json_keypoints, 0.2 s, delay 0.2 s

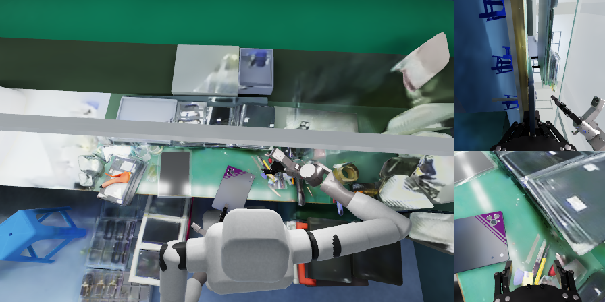R 370 -163 114, 43 55 -72, 79 -61 0, 69. L 192 61 4, 94 -34 1, -1 0 100, 7. Camera 59 50 1258, 33 -1 -95, -8 -100 -2
{"right": {"points": [318.3, -229.5, 199.5, 334.3, -136.0, 113.6, 404.9, -190.9, 113.5]}, "left": {"points": [79.1, 101.2, 3.0, 191.9, 60.5, 17.4, 192.1, 60.6, -9.9]}}

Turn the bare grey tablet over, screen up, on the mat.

{"right": {"points": [318.6, -229.4, 200.0, 334.5, -135.6, 114.1, 405.8, -190.9, 114.2]}, "left": {"points": [79.5, 110.4, 20.1, 191.8, 68.3, 30.8, 192.3, 69.2, 10.9]}}
